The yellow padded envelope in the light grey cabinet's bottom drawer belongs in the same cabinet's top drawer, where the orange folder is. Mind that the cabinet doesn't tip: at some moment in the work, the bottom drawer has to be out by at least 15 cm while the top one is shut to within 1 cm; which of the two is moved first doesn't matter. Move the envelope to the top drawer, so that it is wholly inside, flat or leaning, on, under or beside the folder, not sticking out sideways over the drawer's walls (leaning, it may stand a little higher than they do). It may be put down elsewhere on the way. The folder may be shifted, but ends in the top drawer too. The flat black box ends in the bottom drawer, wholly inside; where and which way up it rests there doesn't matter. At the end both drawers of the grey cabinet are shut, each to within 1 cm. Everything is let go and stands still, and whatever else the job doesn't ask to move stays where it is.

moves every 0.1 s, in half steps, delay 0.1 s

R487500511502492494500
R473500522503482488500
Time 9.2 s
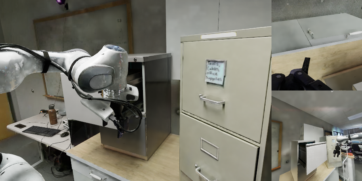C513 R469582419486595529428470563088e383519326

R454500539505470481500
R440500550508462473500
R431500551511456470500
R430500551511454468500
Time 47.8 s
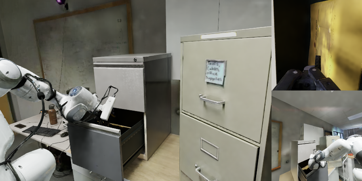C513 R457611517541572556463569438060e374522398

R502500509
R502500509
R500500506
hold
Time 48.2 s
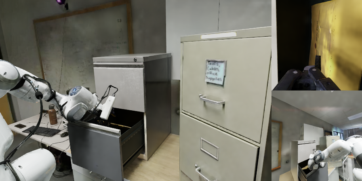C513 R457610518542572555463569438060e372523399

hold
R502500501502500501469
R500500500502500501469
R500500500502500501472
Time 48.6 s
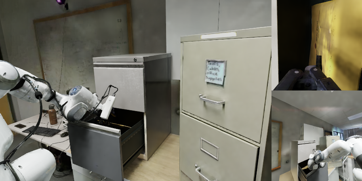C513 R457610519542572555463569438052e371523399

R500500500502500501483
R500500500502500501493
hold
hold
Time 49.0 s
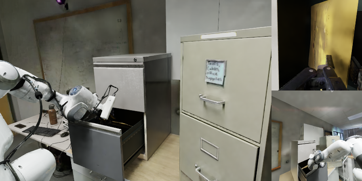C513 R457610519542572555463569438029e371523399

hold
hold
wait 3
R496502499499498502470
R496502499499498502470
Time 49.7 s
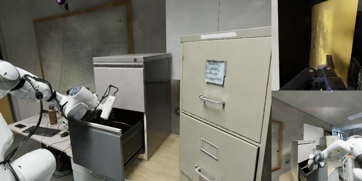C513 R458610519542572555463569438028e372523399

R496502499499498502473
R496502499500498500483
R498502499500498500492
R497504497500498500495
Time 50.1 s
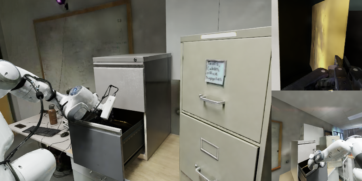C513 R458610519542572556463569438005e372523399

R497502497498498499495
R497502497498498499495
R497502497
R497502497
R497502497
R497502497
R497502497
R497502497
R499502498
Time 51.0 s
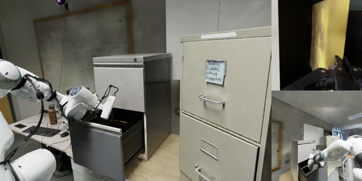C513 R457610519542572556464569438005e373523399

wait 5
R501502498499502502523
R501502498499502502523
R501502498499502502522
R504498501502502501512
